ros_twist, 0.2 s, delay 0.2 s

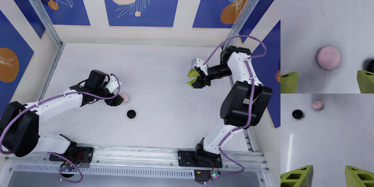R 330 -251 188, 9 78 -62, 99 -12 -1, 41. L 294 107 91, 42 -50 -76, -75 -66 1, 72. Camera -132 -38 836, 50 3 -86, 4 -100 -1

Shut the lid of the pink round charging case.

right_twist: {linear: {x: 0.000, y: 0.000, z: 0.000}, angular: {x: 0.00, y: 0.00, z: 0.00}}
right_gripper: {position: 0.042}
left_twist: {linear: {x: 0.000, y: 0.000, z: 0.000}, angular: {x: 0.00, y: 0.00, z: 0.00}}
left_gripper: {position: 0.072}
